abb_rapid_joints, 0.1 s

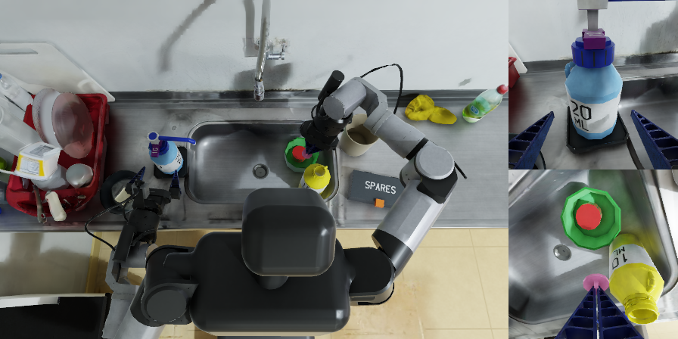R joints -90 -61 72 -83 -109 83 -18, 401 -152 204, -7 19 -98, -48 -86 -14, 4. L joints 44 33 14 -138 56 8 108, 333 334 213, 98 -11 -17, -11 -99 0, 102. Camera -18 29 1218, 33 0 -94, -1 -100 0
T_ROB_R: MoveAbsJ [-90.2,-60.5,71.9,-83.5,-109.1,82.6,-18.4], vmax, fine, tool0;
T_ROB_R: g_MoveTo 4.2;
T_ROB_L: MoveAbsJ [44.4,33.5,13.7,-138.4,56.4,7.7,108.3], vmax, fine, tool0;
T_ROB_L: g_MoveTo 102.3;

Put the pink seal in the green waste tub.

T_ROB_R: MoveAbsJ [-89.8,-53.9,78.2,-80.6,-101.8,79.1,-29.9], vmax, fine, tool0;
T_ROB_R: g_MoveTo 0.0;
T_ROB_L: g_MoveTo 103.4;
